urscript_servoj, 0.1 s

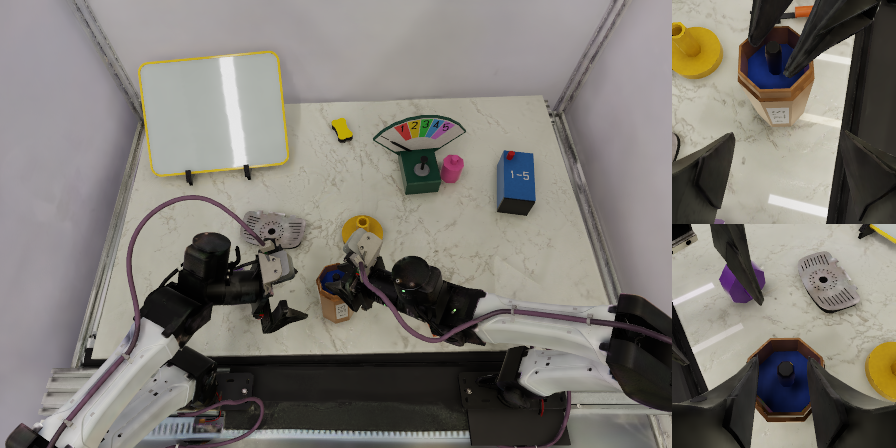R joints 63 69 31 23 5 2, 176 34 169, 49 84 -25, 86 -51 -2, 38. L joints -27 40 28 -23 43 26, 150 109 159, 22 -88 -42, -97 -24 -1, 86. Camera -165 11 963, 50 3 -87, 0 -100 -3
servoj([1.1033, 1.2083, 0.5421, 0.3949, 0.0793, 0.0315]) # right
rq_move(143) # right
servoj([-0.4756, 0.6932, 0.4955, -0.4062, 0.7465, 0.4617]) # left
rq_move(2) # left

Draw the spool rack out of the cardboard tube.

servoj([1.0979, 1.2086, 0.5410, 0.3972, 0.0768, 0.0188]) # right
rq_move(142) # right
rq_move(0) # left
